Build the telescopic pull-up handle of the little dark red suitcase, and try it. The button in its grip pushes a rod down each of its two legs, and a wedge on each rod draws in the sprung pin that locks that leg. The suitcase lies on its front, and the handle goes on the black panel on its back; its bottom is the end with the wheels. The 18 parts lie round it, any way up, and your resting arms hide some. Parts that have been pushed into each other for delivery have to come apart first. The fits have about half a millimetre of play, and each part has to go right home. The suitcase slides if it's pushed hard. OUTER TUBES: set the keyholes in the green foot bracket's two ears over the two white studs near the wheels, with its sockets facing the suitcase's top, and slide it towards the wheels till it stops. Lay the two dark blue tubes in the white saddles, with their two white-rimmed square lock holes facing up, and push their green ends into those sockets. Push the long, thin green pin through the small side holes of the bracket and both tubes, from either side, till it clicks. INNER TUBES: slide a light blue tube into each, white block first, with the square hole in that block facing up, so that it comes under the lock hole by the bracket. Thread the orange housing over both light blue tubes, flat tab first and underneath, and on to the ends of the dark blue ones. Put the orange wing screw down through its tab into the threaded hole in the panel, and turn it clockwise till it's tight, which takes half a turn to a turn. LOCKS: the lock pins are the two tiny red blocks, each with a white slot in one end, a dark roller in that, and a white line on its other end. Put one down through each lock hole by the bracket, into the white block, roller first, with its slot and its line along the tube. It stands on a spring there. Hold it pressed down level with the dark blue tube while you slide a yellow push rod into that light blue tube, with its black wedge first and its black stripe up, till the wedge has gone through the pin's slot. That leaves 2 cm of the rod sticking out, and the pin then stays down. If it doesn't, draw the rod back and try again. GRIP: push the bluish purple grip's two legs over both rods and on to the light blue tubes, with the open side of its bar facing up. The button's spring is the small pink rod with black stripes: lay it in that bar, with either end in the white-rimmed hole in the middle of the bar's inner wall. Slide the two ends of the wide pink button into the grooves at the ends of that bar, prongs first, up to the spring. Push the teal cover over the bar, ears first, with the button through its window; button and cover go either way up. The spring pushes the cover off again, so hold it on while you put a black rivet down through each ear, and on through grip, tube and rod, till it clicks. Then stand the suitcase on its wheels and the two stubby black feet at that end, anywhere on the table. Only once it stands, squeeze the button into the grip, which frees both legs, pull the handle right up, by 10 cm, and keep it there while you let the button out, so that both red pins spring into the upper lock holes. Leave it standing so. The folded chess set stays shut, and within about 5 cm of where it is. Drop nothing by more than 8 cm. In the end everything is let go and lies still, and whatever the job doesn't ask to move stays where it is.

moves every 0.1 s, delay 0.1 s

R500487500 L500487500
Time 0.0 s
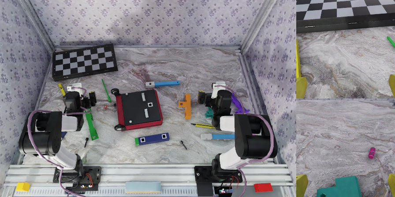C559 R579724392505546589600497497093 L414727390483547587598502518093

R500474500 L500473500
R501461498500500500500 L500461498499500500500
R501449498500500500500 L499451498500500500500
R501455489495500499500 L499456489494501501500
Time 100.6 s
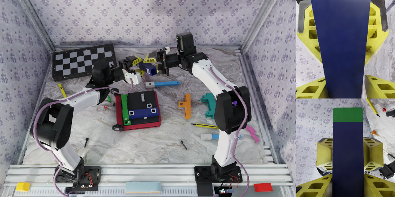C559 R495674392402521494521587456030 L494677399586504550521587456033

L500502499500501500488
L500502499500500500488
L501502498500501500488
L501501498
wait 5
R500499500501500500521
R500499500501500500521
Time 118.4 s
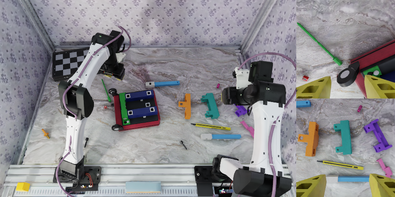C559 R582679357499588547600500503049 L455708400499600506598502482036

L470538526496454493500
L470540525496456494500
L479541521497465495500
L486542518497472495500
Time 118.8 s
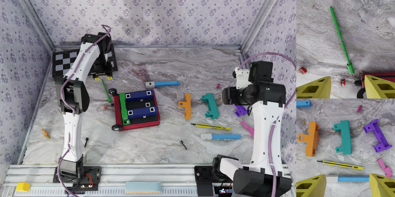C559 R582679357499588547600500503049 L440718404497600498597504524036

L499537515500483495500
L508533514502489495500
L513524513503494494500
L514516515504496494500
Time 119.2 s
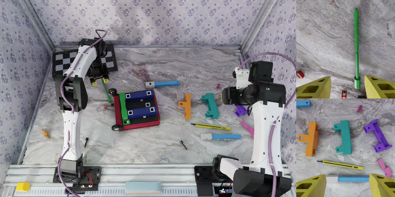C559 R582679357499588547600500503049 L437726404496600494593506535036

L514511514505497494500
L513511512504497494500
L513511511503497494500
L513508512503497494500
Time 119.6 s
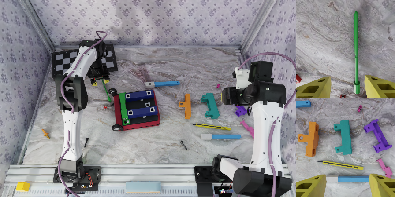C559 R582679357499588547600500503049 L437727405496600495593505536036

L512507510503498495500
L509505508502498497500
L506500506
L503498503
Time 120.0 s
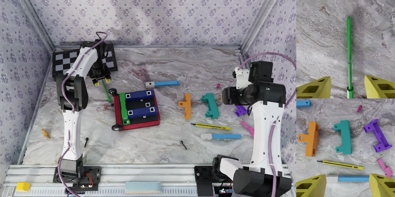C559 R582679357499588547600500503049 L439730407500600497592501539036

L502497502
L501497502
L501498501
hold
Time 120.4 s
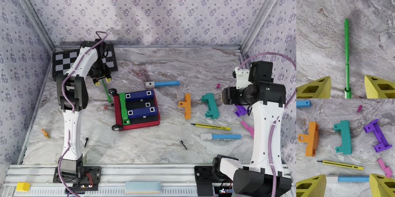C559 R582679357499588547600500503050 L439729408501600498592500540036

hold
hold
hold
L499501499
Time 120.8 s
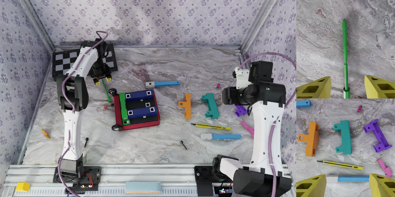C559 R582679357499588547600500503050 L440729408501600498592500540036

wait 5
L500509498
L502518497
L502524497
L502525497
L502520502
L502520503
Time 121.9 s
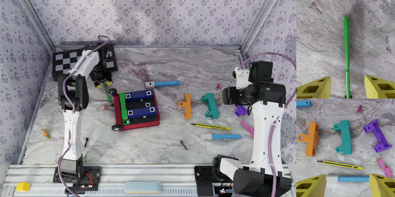C559 R582679357499588547600500503050 L440736407501600496592501539036

L501514503
L501510501
L501507500
L501506499
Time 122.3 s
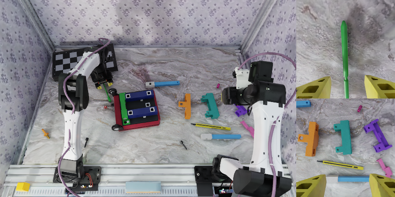C559 R582679357499588547600500503050 L440738408501600498592500539036

L500506497
L500506497
L500504497
hold
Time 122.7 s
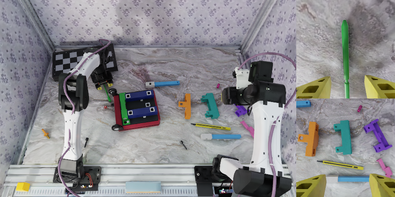C559 R582679357499588547600500503050 L440740407501600497592500539036

hold
hold
hold
hold
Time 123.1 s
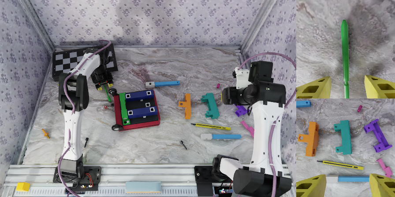C559 R582679357499588547600500503050 L440740407501600497592500540036

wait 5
L500498500501501499464
L500498500501501499464
L500498501501500499487
L499497501
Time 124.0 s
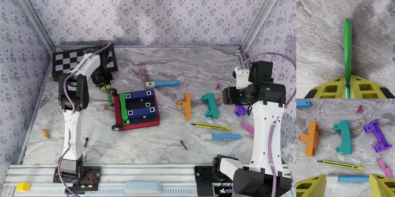C559 R582679357499588547600500503050 L441741407502600497592500540005

L499497501
L499497501
L499497501
L500498501
L500498500
L500498500
L500498500
L500498500
L500498501
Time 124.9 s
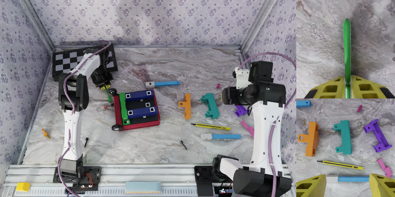C559 R582679357499588547600500503050 L441740407502600497592500540005

L500498501
L500498501
L500498500
L500498501
L500498501
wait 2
L499483500
L498468499
L491462487499496501496
L484462474499492501496
L484461463499489502496
L485462459500487502496
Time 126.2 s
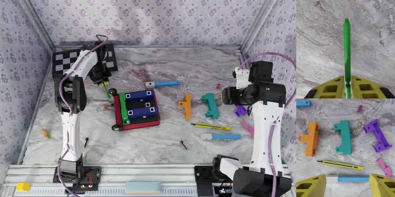C559 R582679357499588547600500503050 L440729404502600501591498541005

L498461468504489502496
L509459474508492502496
L520461476509495501496
L529466475509498501496
